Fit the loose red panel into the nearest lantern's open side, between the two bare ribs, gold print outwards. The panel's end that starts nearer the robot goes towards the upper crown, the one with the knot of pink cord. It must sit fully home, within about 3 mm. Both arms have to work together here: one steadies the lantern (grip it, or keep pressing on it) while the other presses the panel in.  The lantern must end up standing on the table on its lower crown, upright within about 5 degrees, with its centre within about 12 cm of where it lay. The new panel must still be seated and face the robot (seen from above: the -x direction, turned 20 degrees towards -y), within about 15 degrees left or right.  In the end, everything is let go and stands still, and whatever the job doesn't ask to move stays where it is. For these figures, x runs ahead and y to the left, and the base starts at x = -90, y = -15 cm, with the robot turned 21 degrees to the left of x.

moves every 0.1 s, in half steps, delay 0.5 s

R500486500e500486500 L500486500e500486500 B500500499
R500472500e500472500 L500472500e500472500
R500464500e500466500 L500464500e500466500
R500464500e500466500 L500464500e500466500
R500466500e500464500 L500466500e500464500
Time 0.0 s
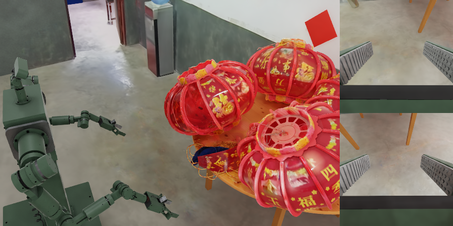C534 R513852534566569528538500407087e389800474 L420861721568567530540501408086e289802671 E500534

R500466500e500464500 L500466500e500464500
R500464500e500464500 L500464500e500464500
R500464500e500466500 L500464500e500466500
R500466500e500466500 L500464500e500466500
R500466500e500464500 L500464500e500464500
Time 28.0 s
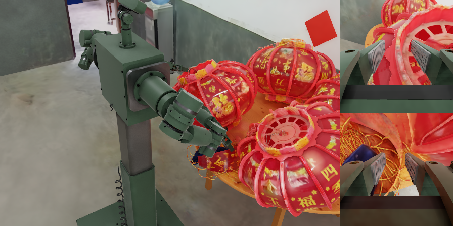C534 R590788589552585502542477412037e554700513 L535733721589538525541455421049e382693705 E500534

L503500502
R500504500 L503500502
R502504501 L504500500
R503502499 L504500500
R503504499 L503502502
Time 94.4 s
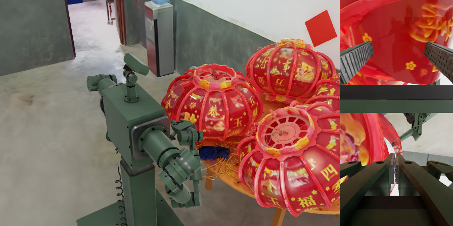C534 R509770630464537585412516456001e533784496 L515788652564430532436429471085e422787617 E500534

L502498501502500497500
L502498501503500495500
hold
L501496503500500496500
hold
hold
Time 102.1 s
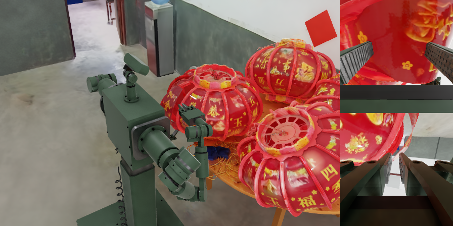C534 R522736623468520593406509466014e540780501 L515788652560426530433432470085e426788624 E500534

R517480510
R511484509502502501500
R514484508e496496511
R517484510501504503500
R516480512
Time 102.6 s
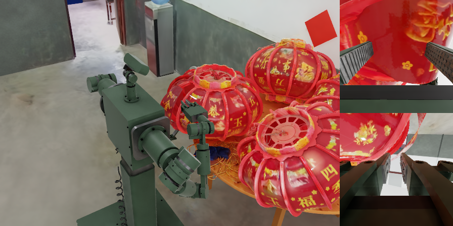C534 R526731625470519594405509468019e542778504 L515788652560426530433432470085e426788624 E500534

R516482512502502501500
R519482511503504502500
R514486508
R514486508
R517484510502504501500
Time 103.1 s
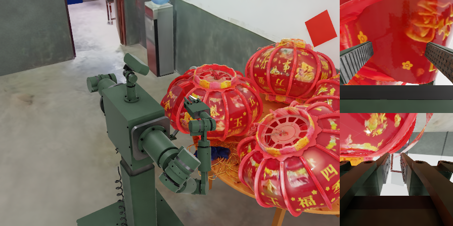C534 R530727628473517595405507471019e542776508 L515788652560426530433432470085e426788624 E500534

R519484511
R518484513502502501500
R519482511502504501500
R514486508
R514486511500502500500
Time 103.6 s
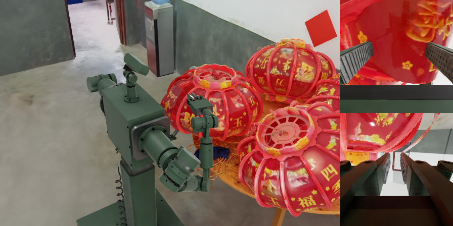C534 R535723631475515596404507474019e544774510 L515788652560426530433432470085e426788624 E500534

R518486513502504501500
R519484511
R519484511502504501500
R519482511
R514488508
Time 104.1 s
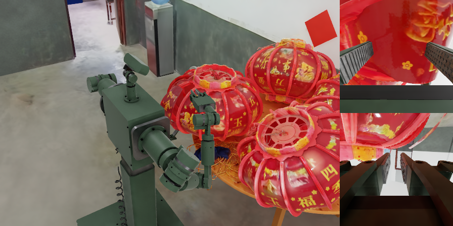C534 R540719634478514597403506477019e546771513 L515788652560426530433432470085e426788624 E500534

R514488511502504501500
R518486513
R518486513502504501500
R521484512
R520486514499504502500
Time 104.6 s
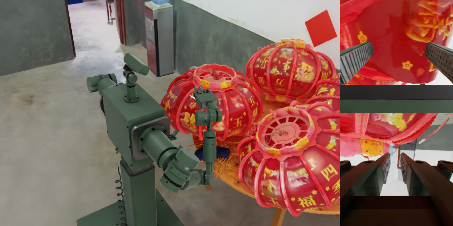C534 R544715637480513597402505480019e548768515 L515788652560426530433432470085e426788624 E500534

R514488511
R513490510502502501500
R520488514502504501500
R521488515502506501500
R520488514
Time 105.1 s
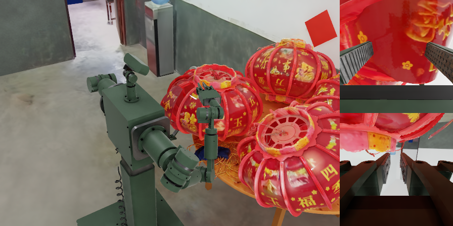C534 R550712641485512598401504484019e549766518 L515788652560426530433432470085e426788624 E500534

R518488516502504501500
R513490510
R512494512500504500500e508494498
R516494517502506501500
R517496515502506501500
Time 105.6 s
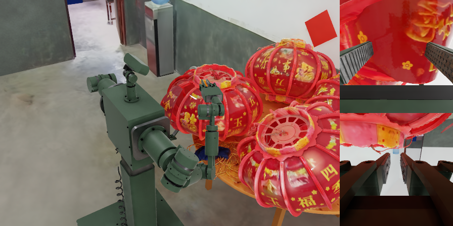C534 R555709644488510599401503488019e550763519 L515788652560426530433432470085e426788624 E500534

R515498514
R512496514502504501500
R508496510
R504500509500502500500
R507502511
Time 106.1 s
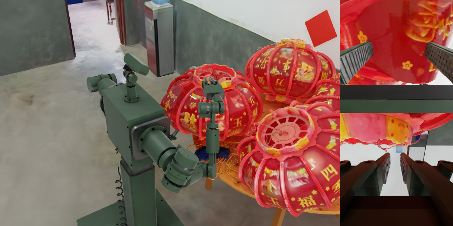C534 R559707648493509599400502493019e551762521 L515788652560426530433432470085e426788624 E500534

R505502510500502500500e507498497
R506502509
R506502509500502500500
R505500508
R503502507502502501500
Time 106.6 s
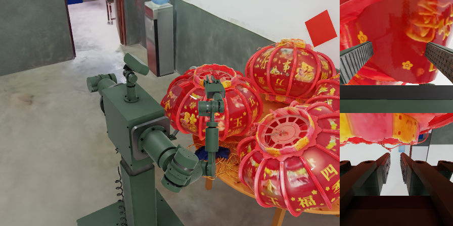C534 R562707651495508600400502495019e550761522 L515788652560426530433432470085e426788624 E500534

R503502507
R500502504
R501500503
R502502504e510496495
R500502504e511496493
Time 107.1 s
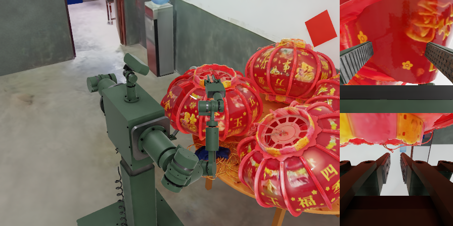C534 R564708654498507600400501498019e551760522 L515788652560426530433432470085e426788624 E500534

R501504503
R501502503
R502502504
R501502503
R500502504
